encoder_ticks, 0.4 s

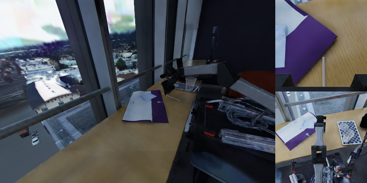R joints -14 155 144 -42 3 4, 602 -159 24, 57 -19 -80, -32 -95 0, 36. Camera 350 599 412, 56 -72 -41, -81 -59 -7
1885,3816,3685,1574,2077,2090,36

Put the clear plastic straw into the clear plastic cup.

1881,3846,3701,1559,2074,2087,36
